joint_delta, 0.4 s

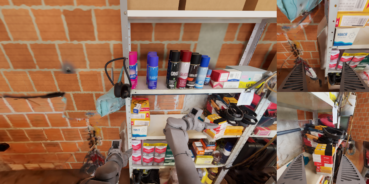R joints -63 17 1 -92 -4 -15 -63, 461 -423 195, 46 -85 -26, -88 -48 0, 119. L joints 100 -4 15 -133 4 52 12, 342 130 59, 78 0 -62, -1 -100 -1, 119. Base. Camera -110 26 685, 89 0 -45, 0 -100 0

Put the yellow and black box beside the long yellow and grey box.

R500500500500500500500499 L500500500500500500500501 B512508500
